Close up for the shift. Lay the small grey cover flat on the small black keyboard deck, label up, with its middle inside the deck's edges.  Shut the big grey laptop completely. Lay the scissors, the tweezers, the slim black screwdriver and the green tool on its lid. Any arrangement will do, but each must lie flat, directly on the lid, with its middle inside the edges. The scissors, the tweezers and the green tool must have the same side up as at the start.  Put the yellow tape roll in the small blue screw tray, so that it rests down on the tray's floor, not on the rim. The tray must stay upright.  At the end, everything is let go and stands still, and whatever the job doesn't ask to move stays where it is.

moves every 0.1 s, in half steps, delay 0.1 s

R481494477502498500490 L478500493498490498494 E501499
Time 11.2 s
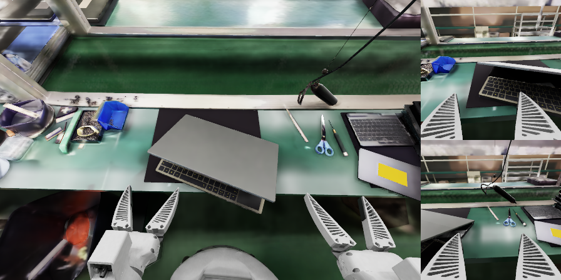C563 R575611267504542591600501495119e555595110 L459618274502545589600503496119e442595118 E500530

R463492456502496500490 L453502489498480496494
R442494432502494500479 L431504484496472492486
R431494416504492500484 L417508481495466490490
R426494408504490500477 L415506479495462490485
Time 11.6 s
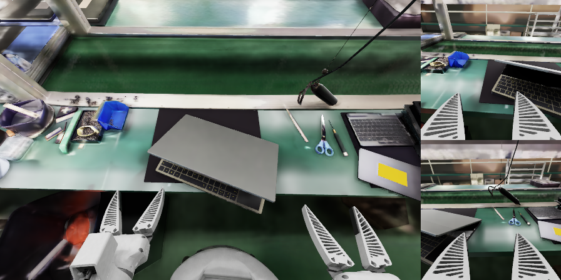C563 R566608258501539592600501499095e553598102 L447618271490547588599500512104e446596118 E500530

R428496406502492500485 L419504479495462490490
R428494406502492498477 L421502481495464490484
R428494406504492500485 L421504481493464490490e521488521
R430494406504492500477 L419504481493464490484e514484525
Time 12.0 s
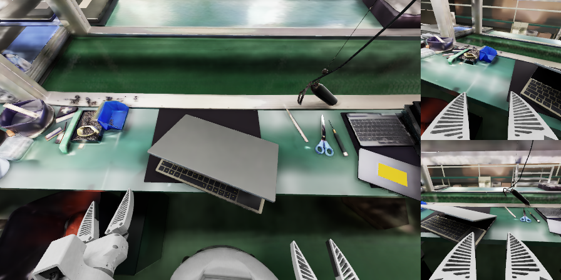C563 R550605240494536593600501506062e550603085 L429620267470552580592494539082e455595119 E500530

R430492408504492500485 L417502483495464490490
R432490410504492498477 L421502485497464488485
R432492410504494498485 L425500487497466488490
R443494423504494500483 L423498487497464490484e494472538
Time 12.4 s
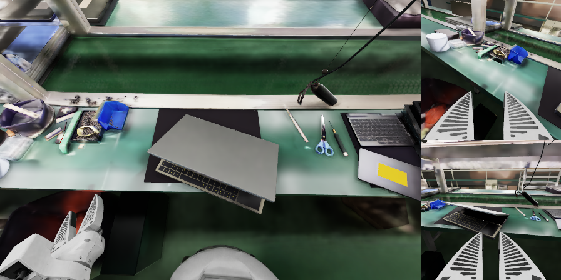C563 R535602222489533594599500512029e548603067 L410622261454558567578491562060e458591125 E500530

R456496437502494500491 L421496487497464490490e485468543
R480498465 L409498484496464492485
R497500488 L415494487495464490490
L431492492498470492489
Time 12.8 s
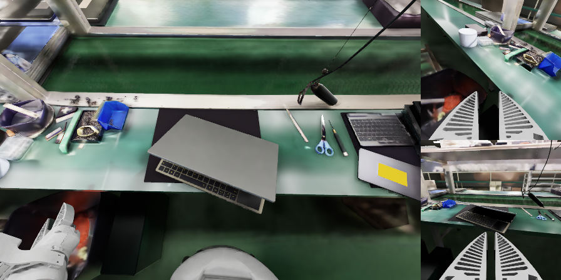C563 R527601212486532594599500515015e549602056 L392624257442564551558489581038e456585133 E500530

L444490496500474494494
L468494498500486496500
L490492503
hold
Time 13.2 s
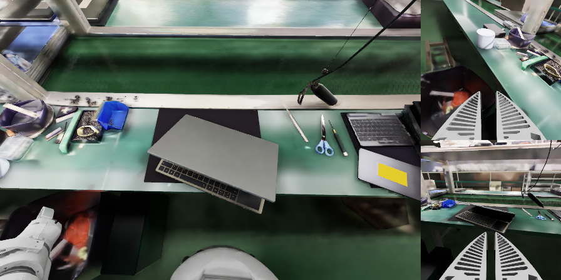C563 R527601212486532594599500515015e549602056 L383623255438566541546488588028e454579140 E500530

hold
B505500499
B510500499
B515500500
B519500500
B521500500
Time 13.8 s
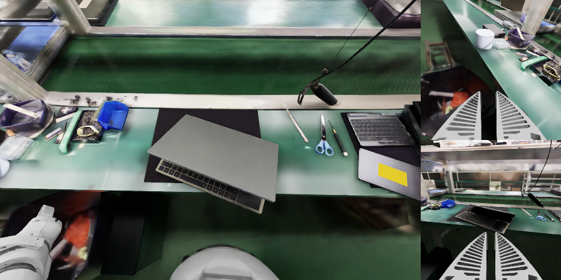C563 R527601213486532594599500515015e549602057 L383623257438566541546488588028e454579141 E500530

B521500500
B521500500
B522500500
B522500500
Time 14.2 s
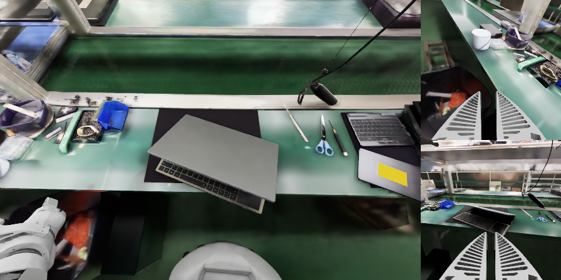C563 R528601218486532594599500515015e550602062 L384623262438566541546488588028e454579146 E500530

B522500500
B522500500
B522500500
B522500500
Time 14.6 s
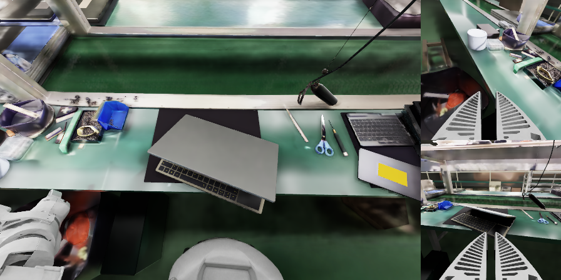C563 R528601223486532594599500515015e550602067 L384623267438566541546488588028e455579151 E500530

B522500500
B522500500
B522500500
B522500500
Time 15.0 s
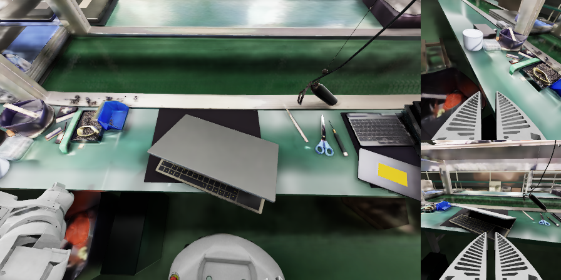C563 R528601228486532594599500515015e550602072 L384623272438566541546488588028e455579156 E500530

B522500500
B522500500
B522500500
B522500500
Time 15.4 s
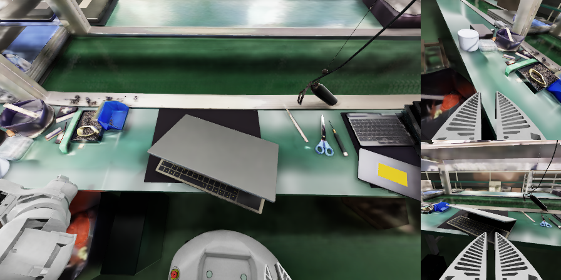C563 R529601234486532594599500515015e550602077 L385623277438566541546488588028e455579161 E500530

B522500500
B522500500
B522500500
B522500500
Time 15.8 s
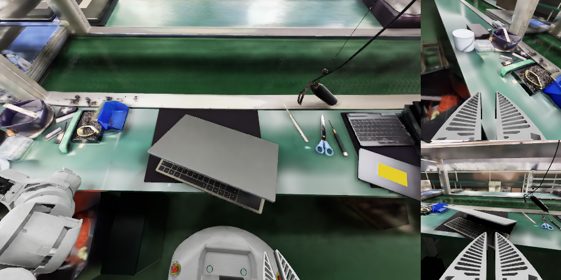C563 R529601239486532594599500515015e551602082 L385623282438566541546488588028e456579167 E500530

B522500500
B522500500
B522500500
B521500500
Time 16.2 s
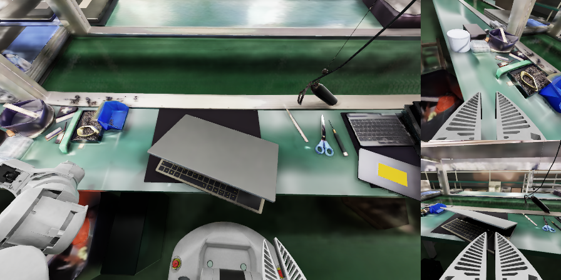C563 R529601244486532594599500515015e551602087 L385623287438566541546488588028e456579172 E500530

B521500500
B521500500
B522500500
B522500500
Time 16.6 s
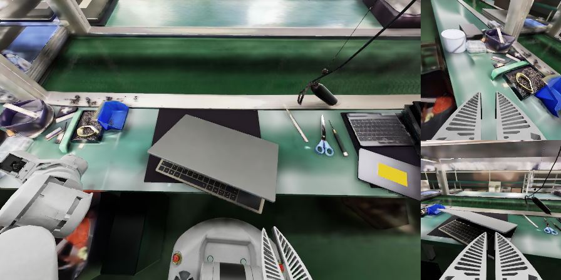C563 R530601249486532594599500515015e551602092 L386623292438566541546488588028e456579177 E500530

B522500500
B522500500
B522500500
B522500500
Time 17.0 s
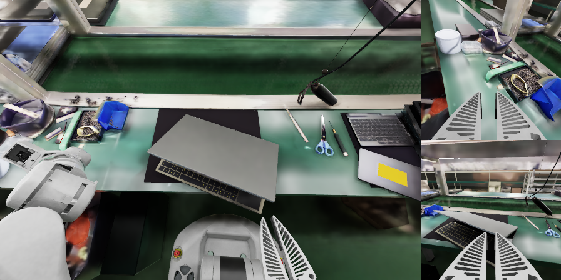C563 R530601254486532594599500515015e552602097 L386623297438566541546488588028e457579182 E500530

B522500500
B522500500
B522500500
B522500500
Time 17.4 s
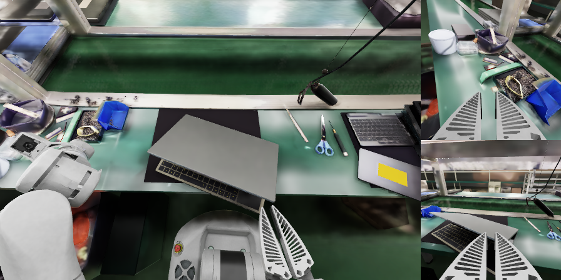C563 R530601259486532594599500515015e552602103 L386623303438566541546488588028e457579187 E500530

B522500500
B522500500
B522500500
B522500500
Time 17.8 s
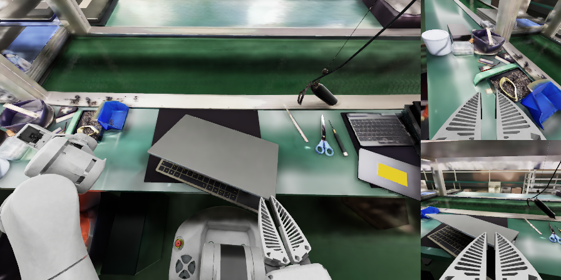C563 R531601264486532594599500515015e552602108 L387623308438566541546488588028e457579192 E500530

B522500500
B522500500
B522500500
B522500500
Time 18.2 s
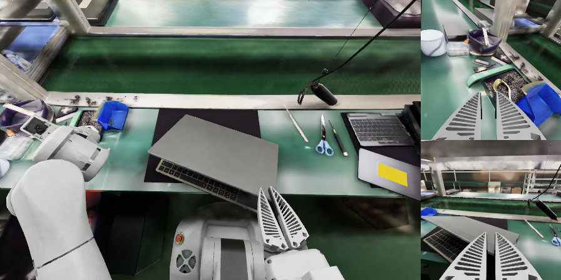C563 R531601269486532594599500515015e553602113 L387623313438566541546488588028e458579197 E500530

B522500500
B522500500
B522500500
B522500500
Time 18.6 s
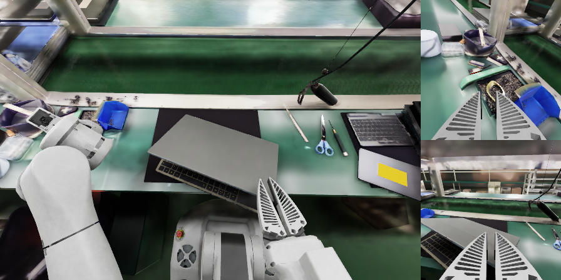C563 R531601274486532594599500515015e553602118 L387623318438566541546488588028e458579202 E500530

B522500500
B522500500
B522500500
B522500500
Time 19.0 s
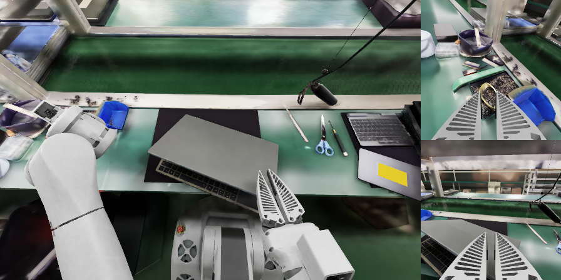C563 R531601279486532594599500515015e553602123 L387623323438566541546488588028e458579207 E500530

B522500500
B517500500
B512500500
B507500500
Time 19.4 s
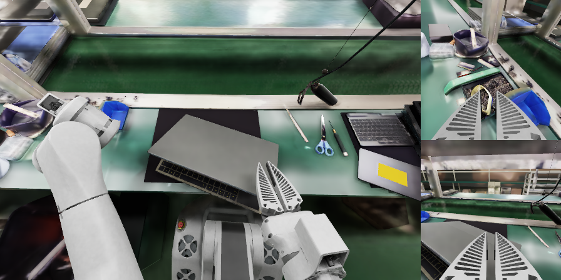C563 R532601284486532594599499515015e554602128 L388623328438566541546488588028e458579212 E500530

hold
hold
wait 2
R498516500498500500500
R498532500494500498500
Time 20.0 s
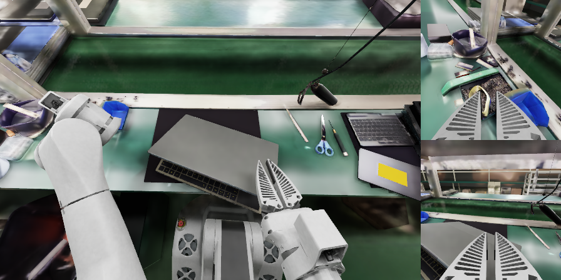C563 R532601285486532594599500515015e554602129 L388623329438566541546488588028e459579213 E500530

R498558500488500499500
R498572500486500499500
R496576496484500499500
R494576492484500499500
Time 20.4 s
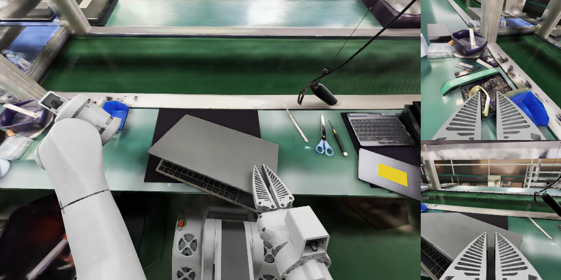C563 R531612285487539591599499515015e553602129 L388623329438566541546488588028e459579213 E500530

R493570488484500499500
R495568486484500497500
R497550490488500499500
R496536494492500501500
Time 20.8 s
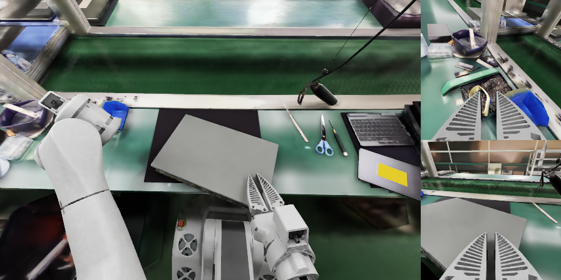C563 R530625283487548587599499515015e552602130 L388623329438566541546488588028e459579213 E500530

R496518498
R500508500
hold
hold
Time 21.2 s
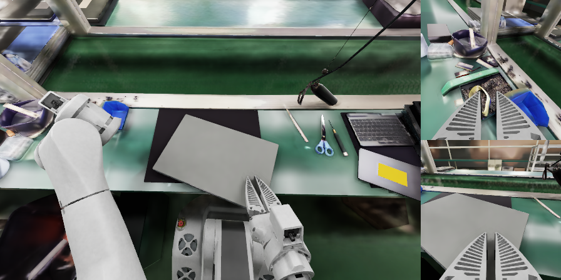C563 R530628282487550586599500515015e551602130 L388623329438566541546488588028e459579213 E500530

hold
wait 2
R498506500
R498508498
R498506500
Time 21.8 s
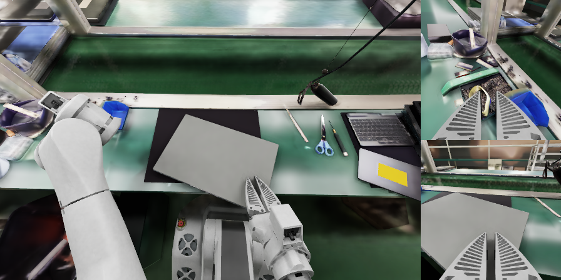C563 R530629282487550585599500515015e551602130 L388623329438566541546488588028e459579213 E500530

R500506498
R500508498
R500510498
R500510498
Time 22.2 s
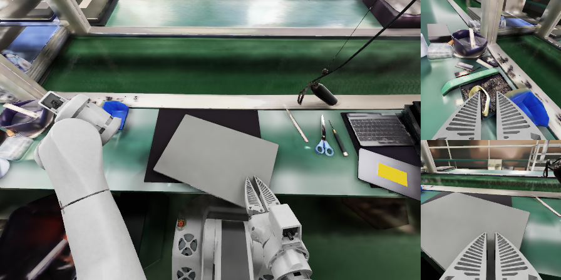C563 R530630283487550586599500515015e551602130 L388623329438566541546488588028e459579213 E500530

R502510498
R502510498
R500510498
R500500500
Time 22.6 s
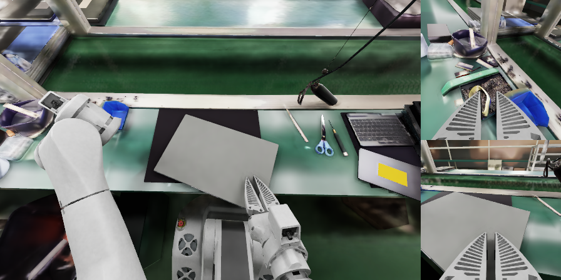C563 R530631283487550586599500515015e551602130 L388623329438566541546488588028e459579213 E500530

hold
R500500500
hold
hold
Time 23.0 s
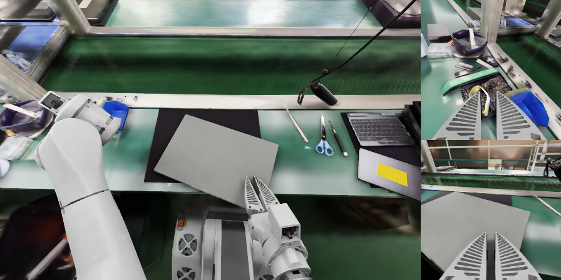C563 R530631283487550586599500515015e551602130 L388623329438566541546488588028e458579213 E500530

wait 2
R500482494 L488506505500504500500
R501462490 L478512507500506500500
R525450510502498500500 L473528510500508500500
R548448531502496500500 L473540512500510500500
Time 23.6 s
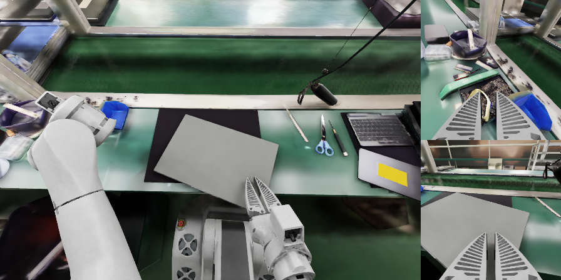C563 R530627282487551585599500515015e552602132 L385624330439566543548488587028e456579213 E500530

R566468554502494500505 L480538505500506500500
R574484569502492500505 L490532503
R581498575500492498500 L500518502
R581498575500492498500 L502508502
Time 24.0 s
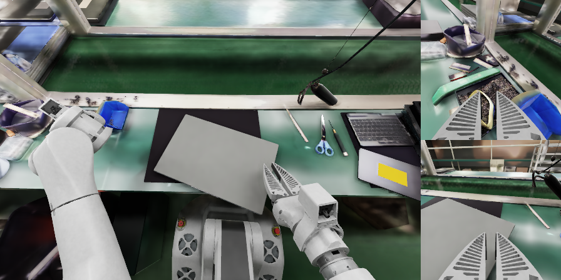C563 R544623293483551584598501519019e559605145 L382630331440566545551488585028e452580212 E500530

R581496577500492498505 L500504502500500500472
R581494579502492498505 L500502502500500500472
R583494579502492498505 L500500502500500500492
R585496579500492498500
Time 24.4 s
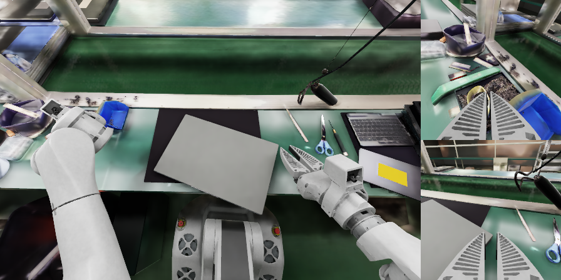C563 R560624307478552583597501525024e572604161 L382631332440566545551488585004e452580212 E500530

R585494579500492498500
R587492579502492498500
R577502579502494498505
R563512580502494498505
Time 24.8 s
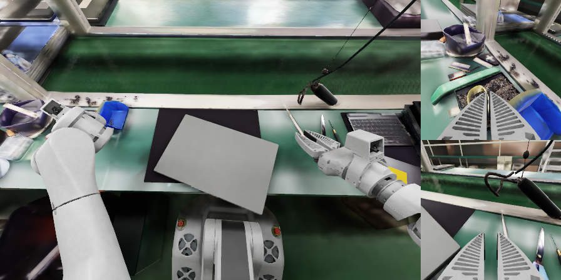C563 R577626322474553581595501531026e584599175 L382631332440566545551488585003e452580212 E500530

R526520562
R505520546
R494512524
R499500510
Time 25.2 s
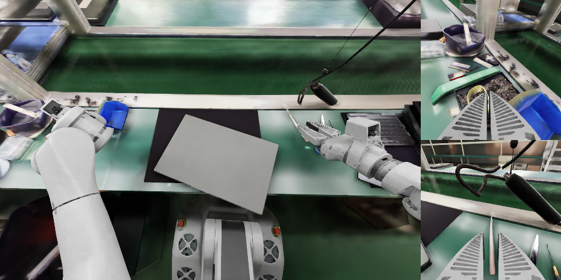C563 R582630333472553580594500533029e587594183 L382631332440566545551488585003e452580212 E500530

R500496504
hold
hold
L500484498500504500498
L500466494500508500498
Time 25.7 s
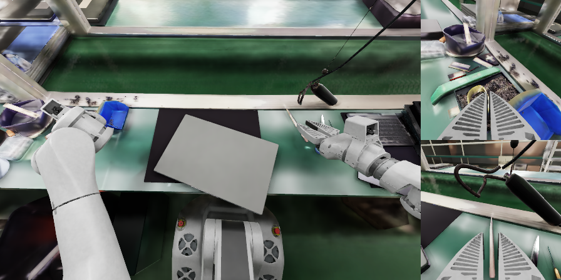C563 R581630333472553580594500533029e587594184 L382631332440566545551488585003e452580212 E500530

L499442492502512500499
L501428490502516500499
L499436490500514500500
L498448492500510502500
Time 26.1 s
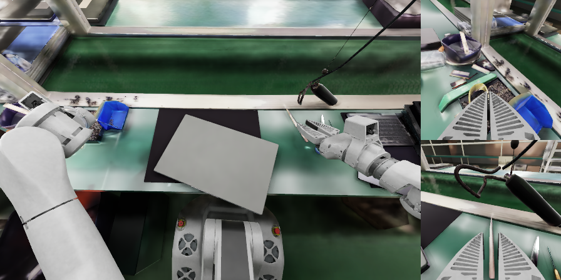C563 R581630334472553580594500533029e587594184 L382620330445567550558488580001e451581211 E500530

L500470498502506502500
L502486502
L502496502
L502496502
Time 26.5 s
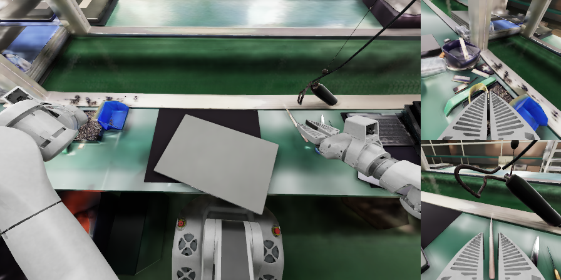C563 R581630334472553580594500533029e587594184 L381616329446566552561488578001e450581210 E500530

L502496502
L502496504
L502496502
hold
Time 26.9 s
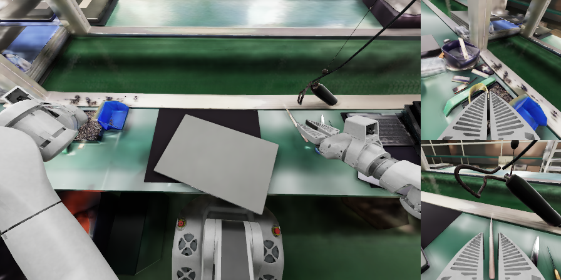C563 R581630334472553580594500533029e587594184 L381615329446566552561488578001e450582210 E500530

hold
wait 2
L519500513500510500500
L538500526500520500500
L552502537498528500500
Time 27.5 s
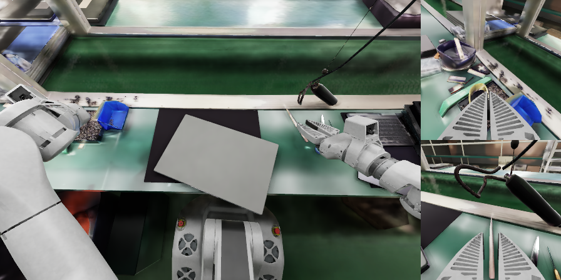C563 R581630334472553580594500533029e587594184 L385615331449566556565488575001e449581210 E500530

L563502544498534500500
L569504548500538500500
L565504546500538502500
L553524541498534502500
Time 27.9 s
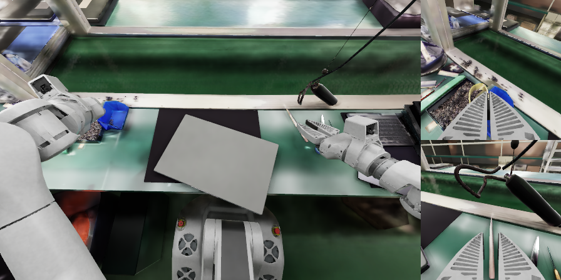C563 R581630334472553580594500533029e587594184 L400614342465565567582487555001e443581210 E500530

L542540535498532502500
L513558517498518500500
L488572503498506500500
L486564497e475510480
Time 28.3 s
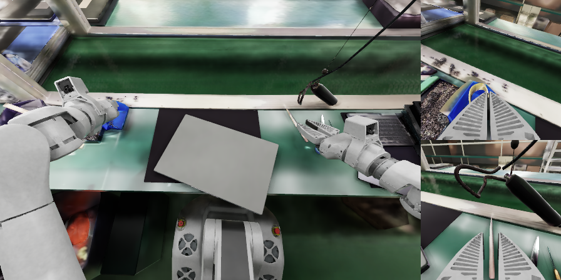C563 R581630334472553580594500533029e587594184 L408623348478566572591487539001e435579208 E500530

L486550497e479508481
L480536495
L488526497
L494512498500500502514
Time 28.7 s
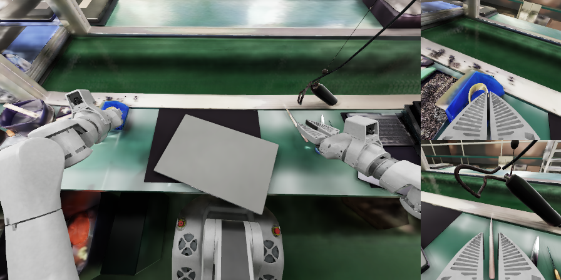C563 R581630334472553580594500533029e587594184 L406632348479566572591488538001e432580206 E500530

L496502496500500502513
L496498498502500500510
L496500498
L496500498
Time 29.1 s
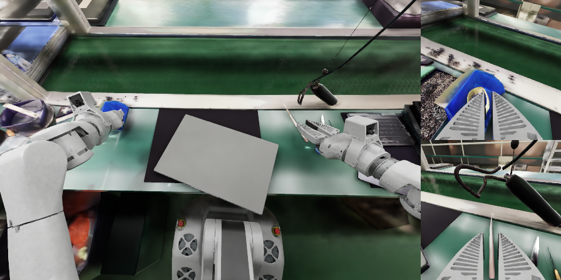C563 R581630334472553580594500533029e587594184 L407633348479566572592488538013e432581205 E500530

L494500500
L494500500
L496500500
hold
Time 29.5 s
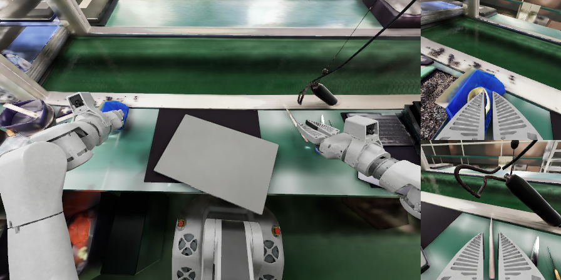C563 R581630334472553580594500533029e587594184 L406633348479566572592488538013e432581205 E500530

hold
L499488492
L503476486
L508454473
L512438463
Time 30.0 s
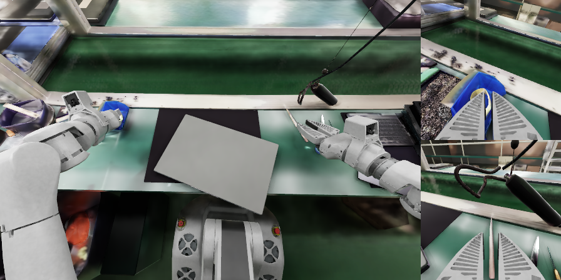C563 R581630334472553580594500533029e587594184 L406629346479565572592488538013e432582204 E500530

L507422453500502502500
L501416446500504502500
L464454438502510506508
L422492433507514510508
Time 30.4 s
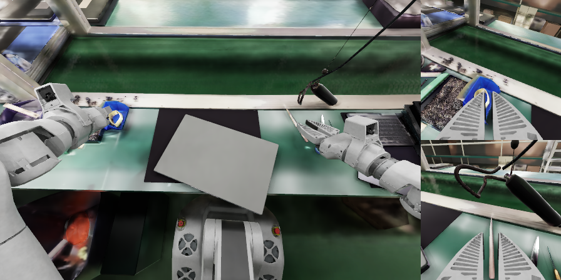C563 R581630334472553580594500533029e587594184 L407614337481565574593487535014e430584200 E500530

L401522426505514512511
L399528428505514512508
L403530430505516512510
L403532430505516512507e406460382
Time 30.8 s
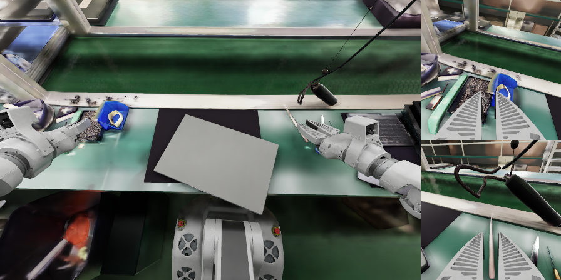C563 R582630334472553580594500533029e587594184 L390616324486560579597491524027e412584181 E500530

L405532430505516512510e419452387
L399536426503516512508
L410546442503516512509
L413554457503514512506
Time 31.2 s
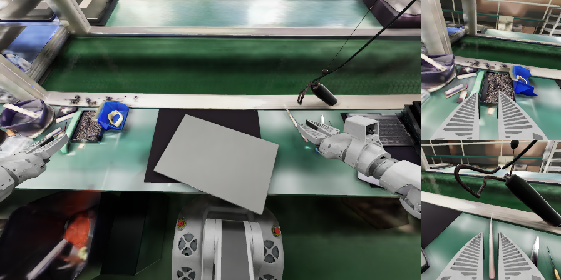C563 R582630334472553580594500533029e587594184 L372620312493554584599495512039e398576161 E500530

L447550489503510508500
L477542517500504506500
L497520518
L497498510
